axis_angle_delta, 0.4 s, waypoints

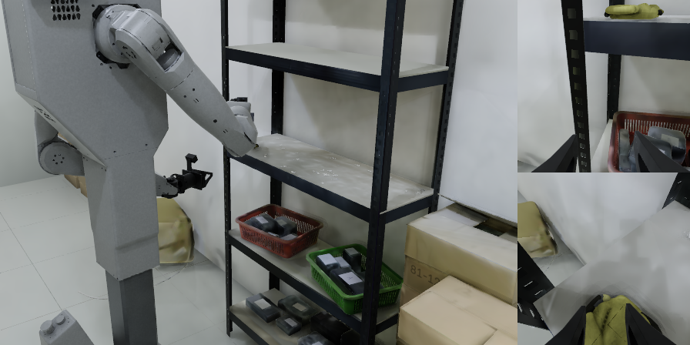R 682 203 509, 58 57 -58, 70 -72 0, 30. L 474 192 351, 98 21 -3, 21 -98 1, 42. Base. Camera -701 -1462 1096, 62 70 -34, 75 -66 0

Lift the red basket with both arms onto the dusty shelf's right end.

right position: -2.1 -3.7 0.0; rotation: -0.79 0.47 0.39 0.4; gripper: 3.0
left position: 0.0 0.0 0.0; rotation: -0.68 -0.55 0.49 0.5; gripper: 4.1
base: 0.0 0.0 0.0
